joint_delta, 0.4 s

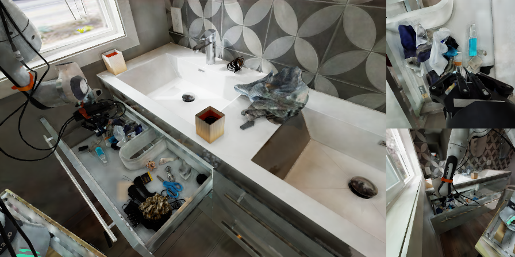R joints 20 38 6 -122 -18 153 -19, 467 233 -195, -7 -12 -99, -87 49 0, 15. Camera 118 -495 448, 61 36 -71, 46 -89 -6

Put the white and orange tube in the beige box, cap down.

R500534493512496527501499
